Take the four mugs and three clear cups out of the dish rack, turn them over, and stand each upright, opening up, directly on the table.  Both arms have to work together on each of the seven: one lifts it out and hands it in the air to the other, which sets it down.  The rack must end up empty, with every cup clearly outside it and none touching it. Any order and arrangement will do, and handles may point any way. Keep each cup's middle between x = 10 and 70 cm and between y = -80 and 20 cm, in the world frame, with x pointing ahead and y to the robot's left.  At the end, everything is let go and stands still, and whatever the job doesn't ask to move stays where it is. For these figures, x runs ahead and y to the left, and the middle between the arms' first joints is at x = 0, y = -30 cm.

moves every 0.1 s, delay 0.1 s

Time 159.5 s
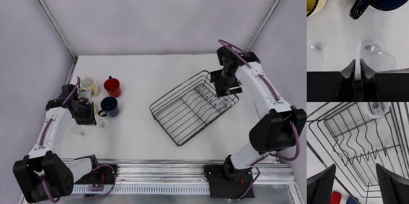C559 R568670369522594525515522404070 L421689334513594532599487498007

R545517483479511478500 L491531492497497505495
R541515480480510479500 L495522496499496502495
R537512478481508481500 L498517497499496500495
R536511481482508482500 L500517495498496499495
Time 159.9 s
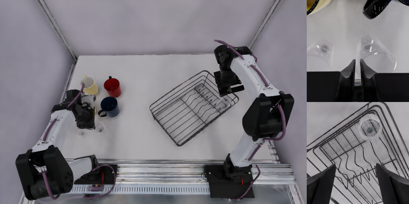C559 R576675372538592511506509401070 L418697334506595530600495498007

R531510480483506485500 L502516491497496498495
R526510477484504486500 L502513490497496498495
R522508477485503488500 L503511490497496498495
R520507477486503488500 L503510490497496497495
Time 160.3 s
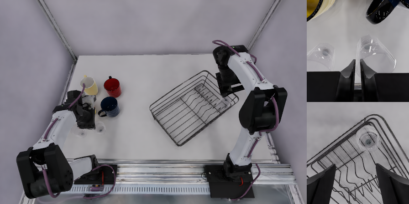C559 R581679373545589503500503400070 L417699334504595531600496498007

R519509478486502489500 L504510489497497497495
R518509478486502489500 L504510489496497497495
R517508478486501490500 L504510489496497497495
R516509477486501490500 L504508490497497497495
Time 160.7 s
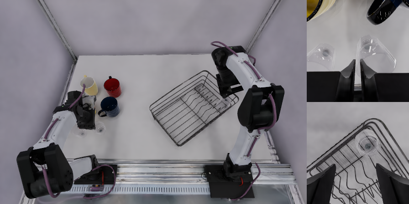C559 R583681373549587500498501400070 L417700334504595531600497498007

R515507477487501491500 L504507491497497497495
R514504477487500491500 L504506491497497497495
R513503476487499492500 L505506491496498497495
R513503476487499492500 L505507491496498497495
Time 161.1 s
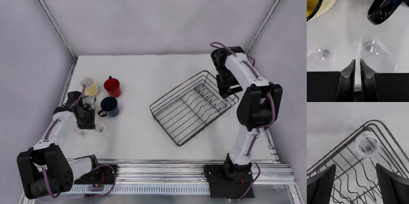C559 R583682373550587498496501400070 L417700334504595531600497498007

R513503476487499493500 L505506491496498497495
R513503476487499493500 L504506491496497497495
R511503477487499493500 L504506491496498497495
R509503479489499495500 L504506491496498497495
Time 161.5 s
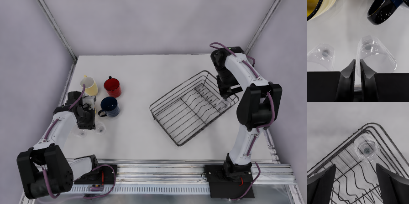C559 R584683372552585496496498400070 L417700334504595531600497499007

R506501483491499497500 L504506491496498497495
R503499489495499499500 L504506491496498497495
R502498494 L504506491496498497495
R501498498 L504506491496499497495
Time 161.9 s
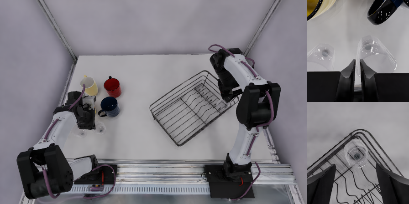C559 R586684367556582490496490401070 L417700334504595531600496499007

L504506491496499497495
R500498501 L504506491496499497495
R500498501 L504506491496499497495
R499498502 L504506491496499497495
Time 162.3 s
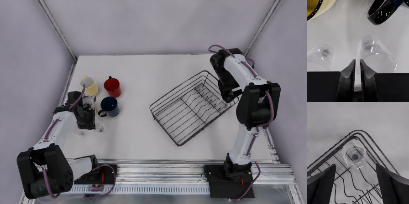C559 R587684367556582489497489401070 L417700334504595531600496499007

R499498502 L504506491496499497495
R499498502 L504506491496499497495
R499498502 L504506491496499497495
R499498502 L504506491496499497495
R499498502 L504506491496499497495
R499498502 L504506491496499497495
R499498502 L504506491496499497495
R499498502 L504506491496499497495
R499499502 L504506491496499497495
L504506491496499497495
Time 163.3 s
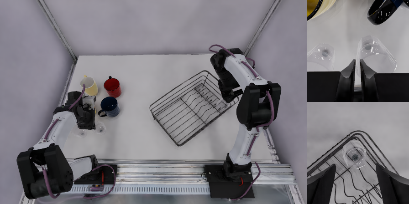C559 R587683367556582489497489401070 L417700334504595531600496499007

L504506491496499497495
L504506491496499497495
L504506491496499497495
L504506491496499497495
R499503500 L504505493497499498531
R500506499 L503503494497499498531
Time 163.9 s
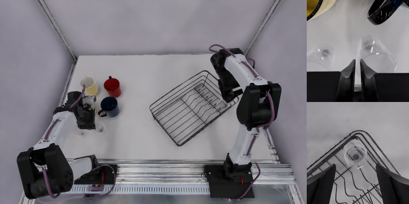C559 R587683367556582490497490401070 L417700334504595531600496499008

R500514499 L502501496498499499526
R501522497 L500496502501500500500
R501527497 L500491503
R500529498 L499488503
